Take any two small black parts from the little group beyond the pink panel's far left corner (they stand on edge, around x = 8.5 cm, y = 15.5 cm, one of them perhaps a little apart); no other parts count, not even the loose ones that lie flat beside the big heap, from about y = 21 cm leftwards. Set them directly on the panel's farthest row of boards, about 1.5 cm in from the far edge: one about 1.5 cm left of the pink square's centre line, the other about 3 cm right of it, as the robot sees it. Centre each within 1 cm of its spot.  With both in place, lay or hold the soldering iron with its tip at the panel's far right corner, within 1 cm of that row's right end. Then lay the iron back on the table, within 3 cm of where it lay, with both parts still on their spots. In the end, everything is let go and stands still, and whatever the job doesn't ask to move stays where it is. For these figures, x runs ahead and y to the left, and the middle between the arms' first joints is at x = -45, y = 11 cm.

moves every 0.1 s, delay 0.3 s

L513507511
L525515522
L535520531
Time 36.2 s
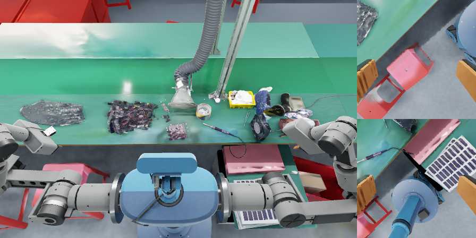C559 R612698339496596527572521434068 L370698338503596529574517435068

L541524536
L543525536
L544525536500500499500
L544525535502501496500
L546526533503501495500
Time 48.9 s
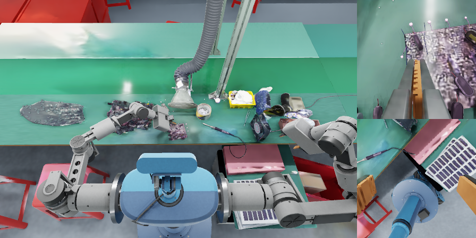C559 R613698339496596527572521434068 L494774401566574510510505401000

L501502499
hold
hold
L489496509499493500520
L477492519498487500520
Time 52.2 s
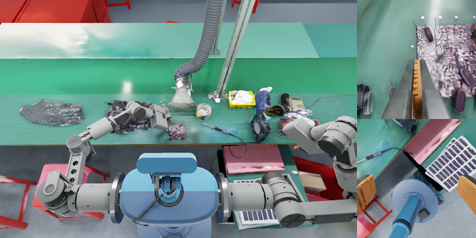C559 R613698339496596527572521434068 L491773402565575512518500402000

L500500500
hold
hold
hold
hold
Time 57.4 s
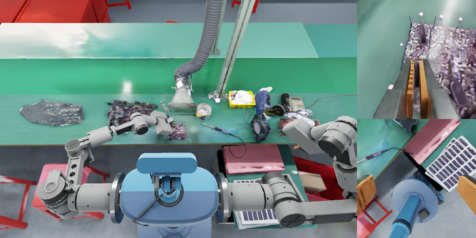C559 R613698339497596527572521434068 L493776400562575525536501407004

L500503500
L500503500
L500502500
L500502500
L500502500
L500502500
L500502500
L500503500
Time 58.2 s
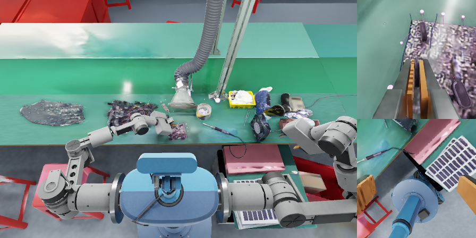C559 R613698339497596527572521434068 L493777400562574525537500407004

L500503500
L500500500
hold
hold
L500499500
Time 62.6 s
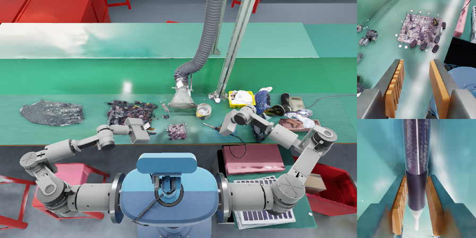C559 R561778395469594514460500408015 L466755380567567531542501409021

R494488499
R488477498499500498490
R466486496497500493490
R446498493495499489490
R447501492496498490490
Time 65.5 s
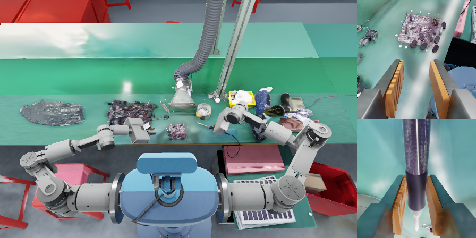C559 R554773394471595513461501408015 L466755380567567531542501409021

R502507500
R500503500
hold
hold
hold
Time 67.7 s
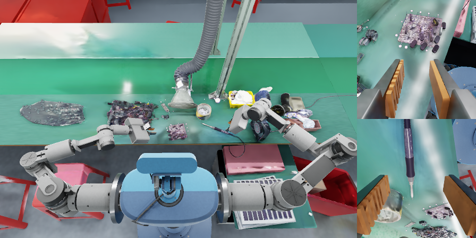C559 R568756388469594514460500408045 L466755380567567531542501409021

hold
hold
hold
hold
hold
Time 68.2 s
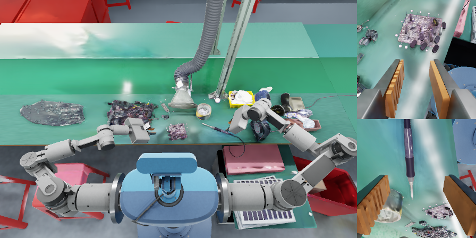C559 R568756388469594514460500408045 L466755380567567531542501409021

hold
hold
hold
hold
hold
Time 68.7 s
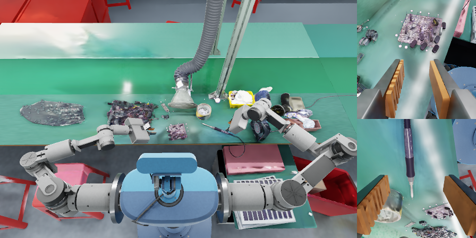C559 R568756388469594514460500408045 L466755380567567531542501409021

done
